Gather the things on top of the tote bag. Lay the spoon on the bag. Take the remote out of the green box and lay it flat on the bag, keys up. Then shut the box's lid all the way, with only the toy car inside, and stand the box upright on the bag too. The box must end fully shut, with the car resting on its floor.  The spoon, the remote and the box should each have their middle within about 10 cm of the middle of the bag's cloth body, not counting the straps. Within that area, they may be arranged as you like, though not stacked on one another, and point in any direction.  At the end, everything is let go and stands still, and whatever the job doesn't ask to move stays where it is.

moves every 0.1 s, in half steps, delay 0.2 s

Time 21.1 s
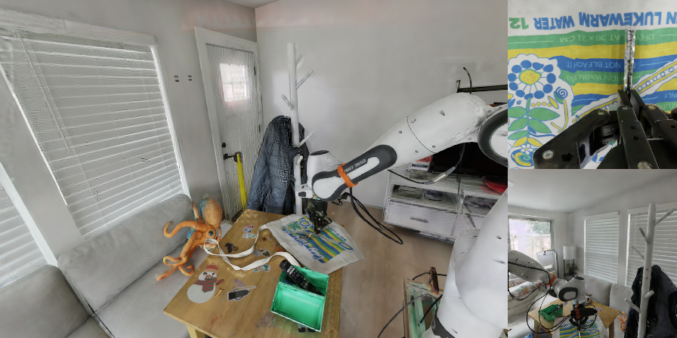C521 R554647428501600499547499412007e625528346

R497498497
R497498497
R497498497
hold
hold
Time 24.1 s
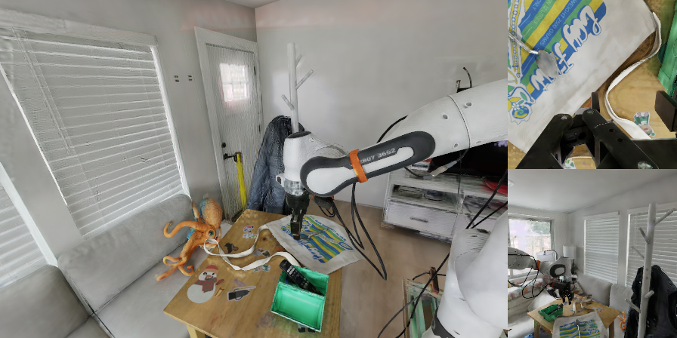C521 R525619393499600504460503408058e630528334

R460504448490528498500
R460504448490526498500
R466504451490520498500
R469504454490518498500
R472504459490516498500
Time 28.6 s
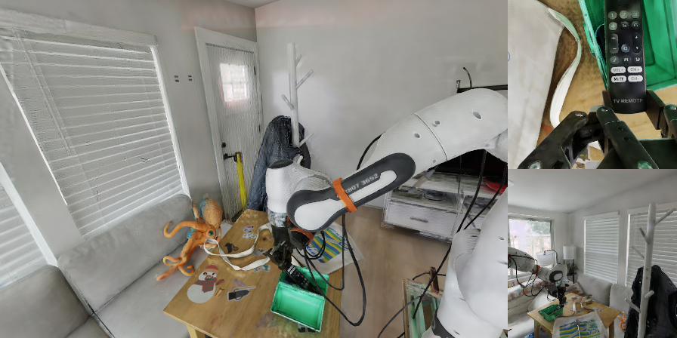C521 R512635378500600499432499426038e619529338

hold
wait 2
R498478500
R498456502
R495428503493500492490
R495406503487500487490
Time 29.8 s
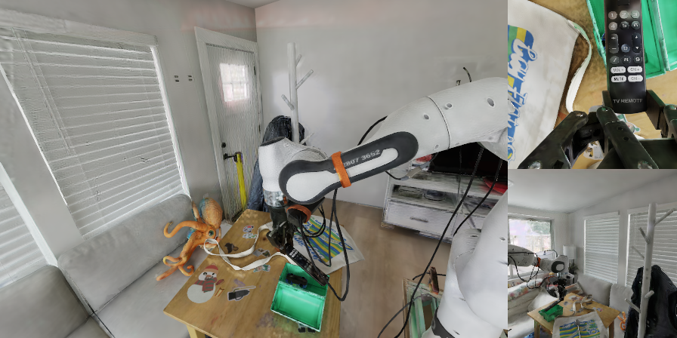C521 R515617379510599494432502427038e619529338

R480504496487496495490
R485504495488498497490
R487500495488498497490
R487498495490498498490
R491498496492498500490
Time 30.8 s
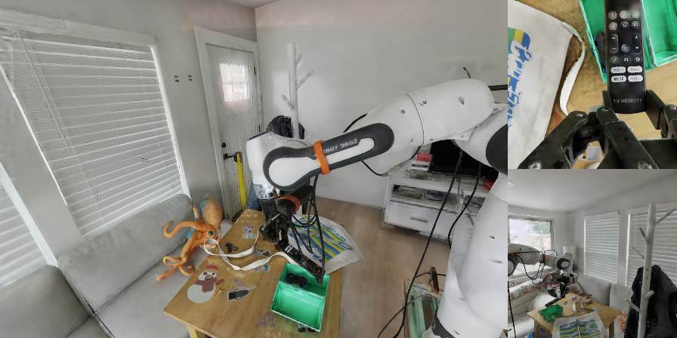C521 R511616379513598487432499426038e613529343

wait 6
R514504509501484496490
R527508518500468492490
R539512529500456490490
R542514540503450486490
R543518546505448487490
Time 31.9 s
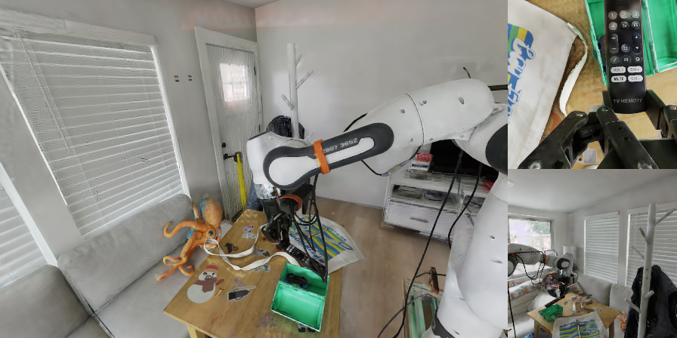C521 R514616379516598487441499419038e613529343

R543520548505446485490
R541522548505444485490
R541522548503444484490
R541524546503444484490
R541522548503444484490
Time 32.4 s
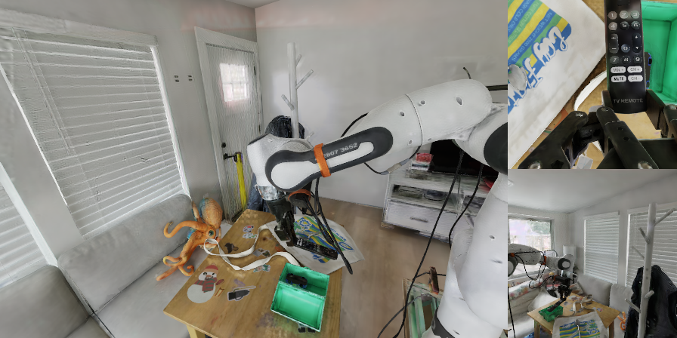C521 R521618385526596494470502404038e613529344

R541522548505444485490
R541520546505444485490
R541520546505444485490
R541518544505444485490
R541516544505444485490
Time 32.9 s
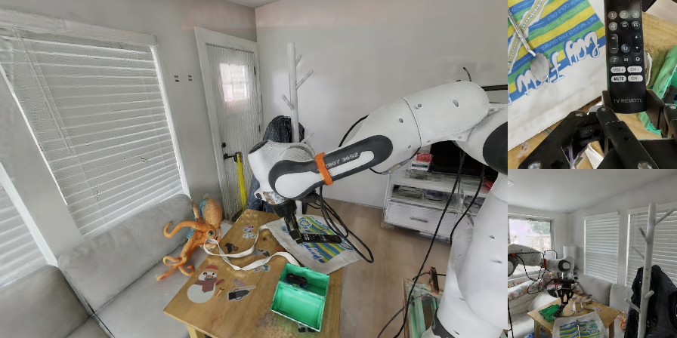C521 R529621392534594503504501400038e614529344

R541514544507444487490
R541512546507444489490
R539512546506442491490
R539526546507458495490
R538542543508472500490
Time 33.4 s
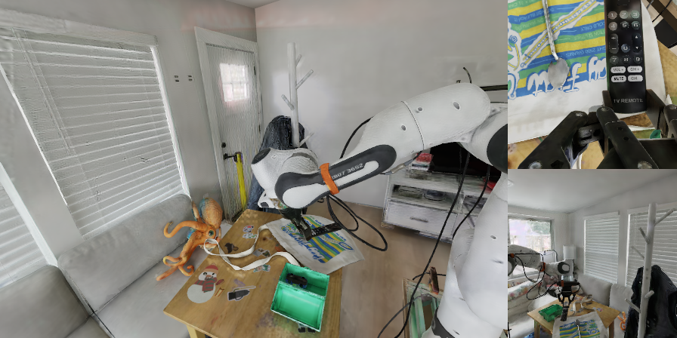C521 R537624398540591513535498406038e615529343

R533562538508484502490
R527576535508488502490
R517560526508492502490
R511558525508492502490
R505552526508492502490
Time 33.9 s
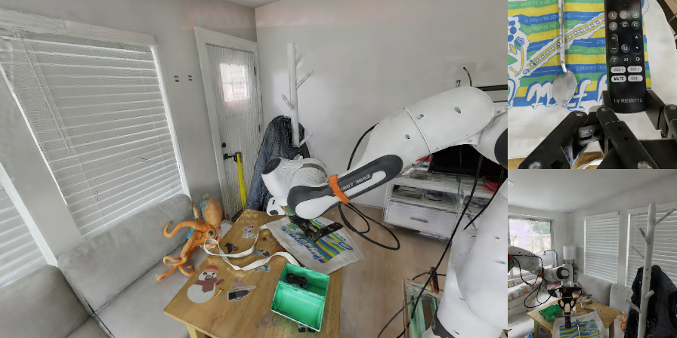C521 R543634403540590517543497410038e617529342

R502552527508494502490
R501548525508494502490
R497544522508496502490
R495538521508496502490
R492532519508496502490
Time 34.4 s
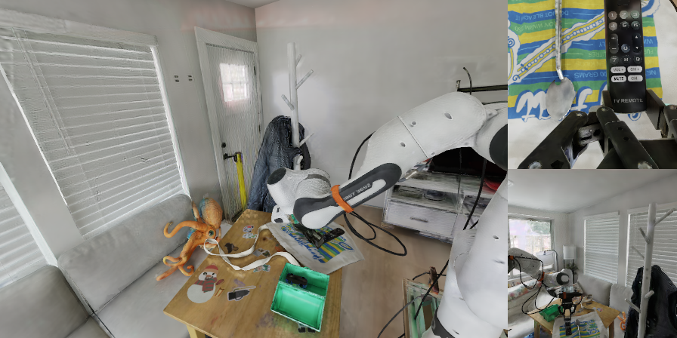C521 R546641404540590517545497411038e617529343

R492528519510496502490
R490528518510496502490
R490528516510498502490
R490528516510498502490
R490524516510498502490
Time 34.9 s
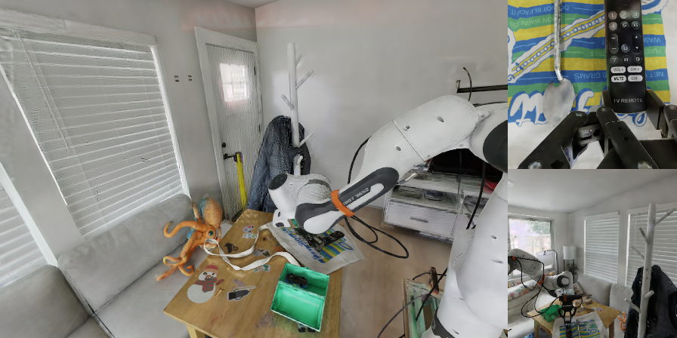C521 R546645405540590517546497411038e616529344

R490520516508498502490
R488514516508500502490
R488512516509500504490
R488510516509500504490
R488510516509498504490
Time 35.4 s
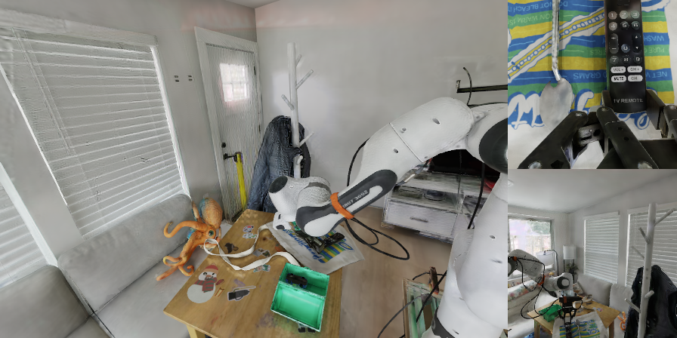C521 R547647405540590517546497411038e615529345

R491510512508498502490
R494508507
R497504503
hold
hold
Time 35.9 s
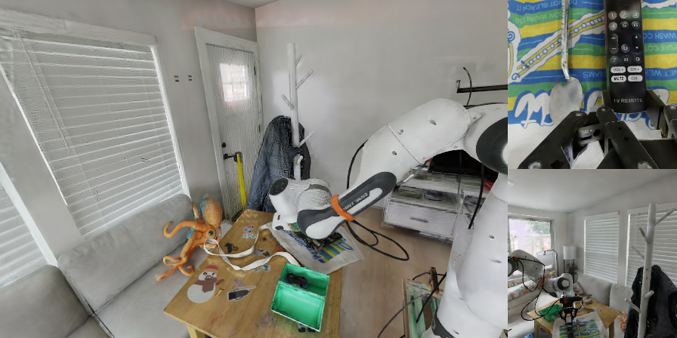C521 R545648407539590521546501411038e614529345

hold
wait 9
R500498498498500500514
R500498498498500500514
R490472490500502500514
R478446479500502500509
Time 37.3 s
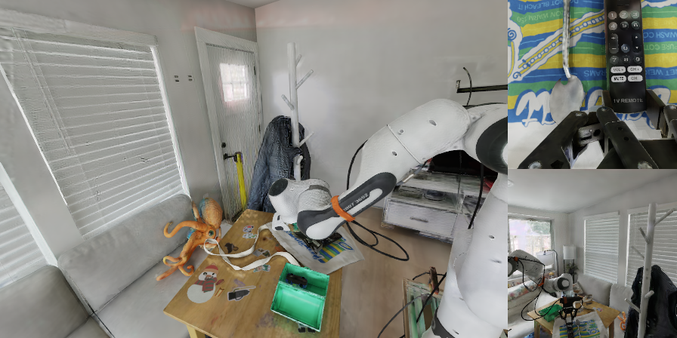C521 R545648407538590522547501412043e614529345

R472422461503512505500
R470406442508522510500
R473406428509530514500
R479412421511532517500
R481422418508534518500
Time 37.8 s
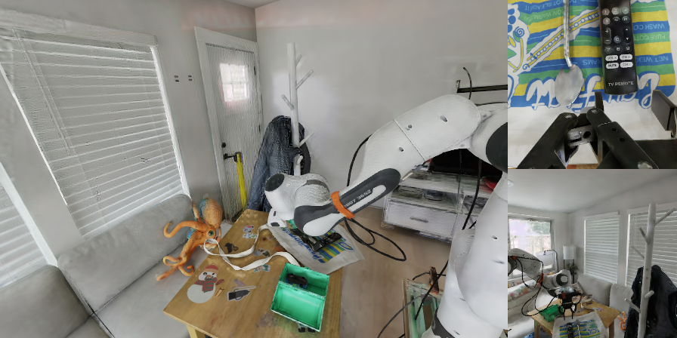C521 R540639402536590524541507409052e617529342

R482430416508534518500
R480442414508534518483
R477452409509534516483
R474466406509534516486
R470476403509534516500
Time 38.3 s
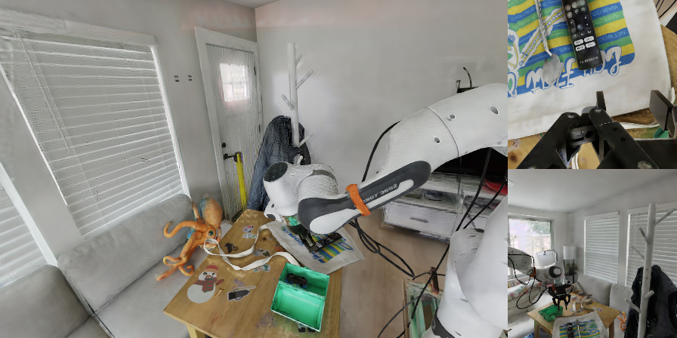C521 R535629390531592526523519405044e623528336

R468484403509534516500
R468490405507534516500
R467492407507534516500
R466492406507534516500
R463494408507532516500
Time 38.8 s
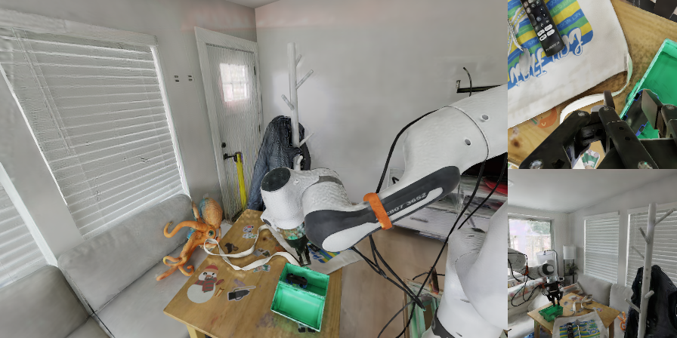C521 R528626373525592529500530405034e625529332

R459496407507532516500
R457504406507532516500
R457510408505532515500
R466510431502524511500
R466514439500522508500
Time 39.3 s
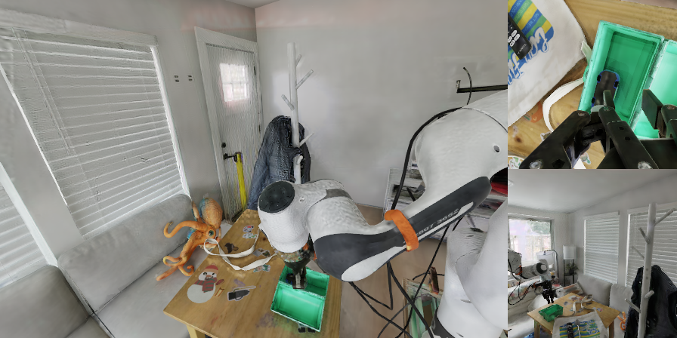C521 R522626357520592533479537410034e624529330

R466514449500520508500
R468514452500518508500
R470512459501514506500
R473510465501512504500
R475506472501510504500
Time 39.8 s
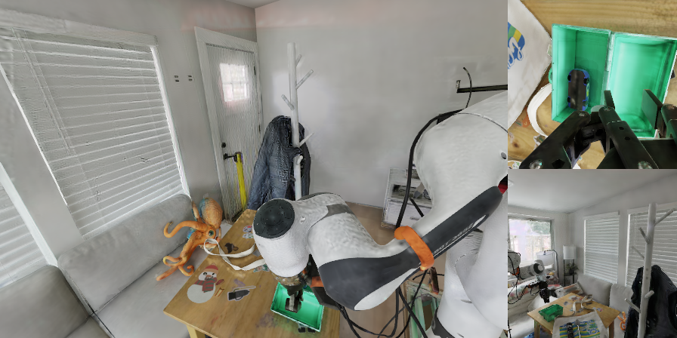C521 R518629348519592534466538414034e620529331

R477506476501508504500
R478504479502508502500
R480504481502506502500
R480504481502506502500
R482504482502506502500
